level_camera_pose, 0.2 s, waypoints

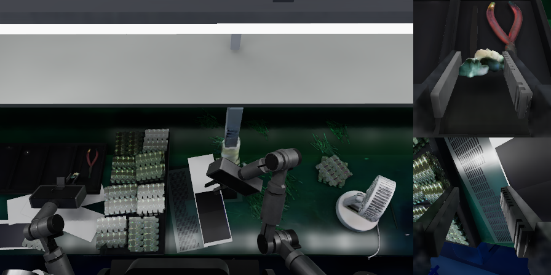R 14 1002 323, -53 85 4, 81 52 -28, 30. L -519 1100 402, 0 62 79, 100 1 0, 31. Camera 1169, 0 89 46, 100 0 0
R504751331447585504581552472030 L370775350500562579600501500031

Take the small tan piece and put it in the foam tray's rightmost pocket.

R510754336453588508570542442031 L370775350500562579600501500000
